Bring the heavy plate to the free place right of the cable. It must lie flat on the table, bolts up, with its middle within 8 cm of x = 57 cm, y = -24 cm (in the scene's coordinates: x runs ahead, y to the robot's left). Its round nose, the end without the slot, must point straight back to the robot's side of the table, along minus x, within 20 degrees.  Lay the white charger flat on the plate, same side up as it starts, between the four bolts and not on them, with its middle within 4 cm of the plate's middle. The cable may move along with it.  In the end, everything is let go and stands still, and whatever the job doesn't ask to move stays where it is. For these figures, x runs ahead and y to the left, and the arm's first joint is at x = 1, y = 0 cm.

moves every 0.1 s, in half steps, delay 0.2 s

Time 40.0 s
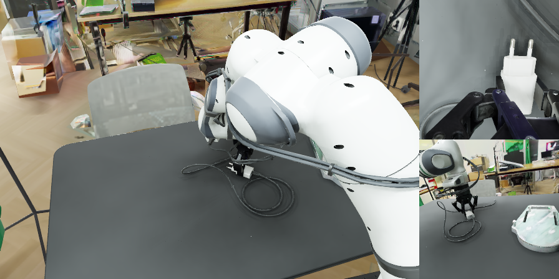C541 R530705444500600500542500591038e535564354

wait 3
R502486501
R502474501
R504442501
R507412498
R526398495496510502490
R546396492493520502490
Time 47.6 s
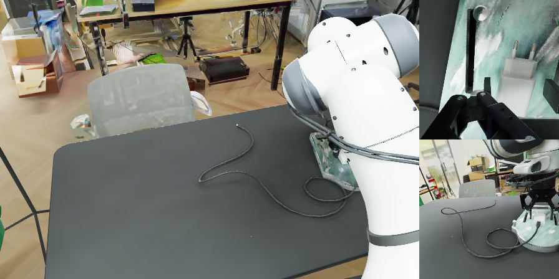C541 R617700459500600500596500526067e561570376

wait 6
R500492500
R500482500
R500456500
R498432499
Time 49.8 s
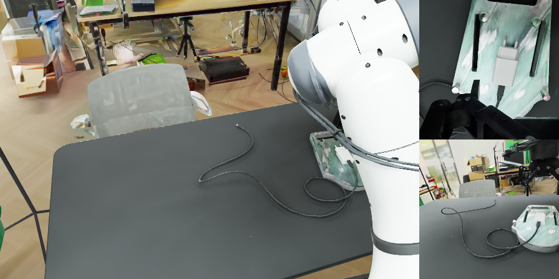C541 R617679459499600501596501528088e560559368

hold
hold
hold
hold
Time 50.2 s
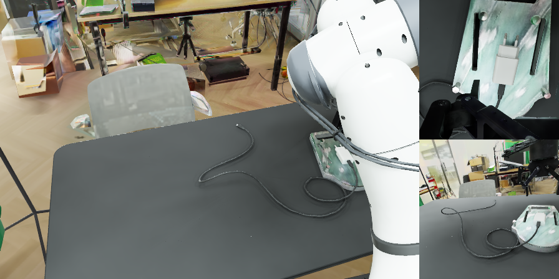C541 R617679459500600500596500527088e560559368

hold
hold
hold
hold
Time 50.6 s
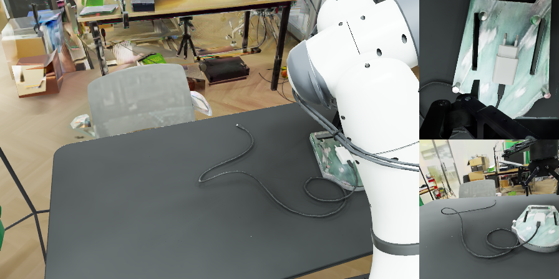C541 R617679459500600500596500526088e560559368

hold
hold
hold
hold
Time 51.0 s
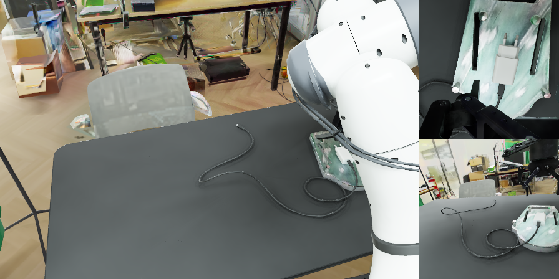C541 R617679459500600500596500526088e560559368

hold
hold
hold
hold
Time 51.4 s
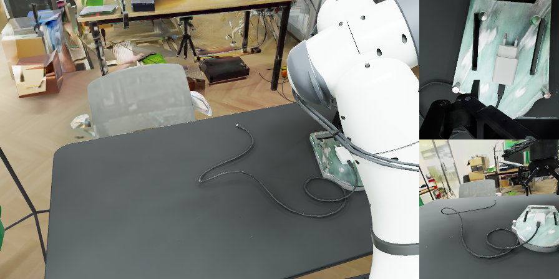C541 R617679459500600500596500526088e560559368

done
